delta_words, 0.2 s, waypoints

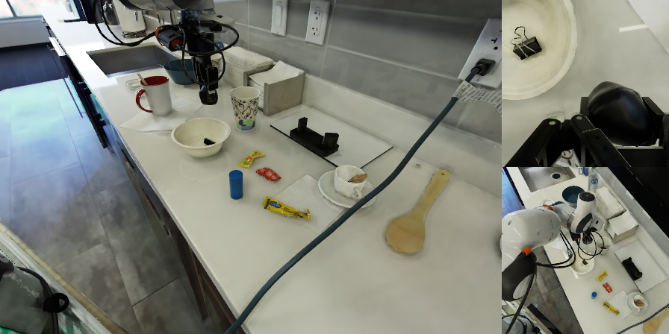R -127 295 690, 1 100 -2, -48 2 88, 50. Camera 393, 0 64 77, 100 0 0

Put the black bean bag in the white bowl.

R left 12 up 25 near 67 tipaway 1 ccw 1 close 40
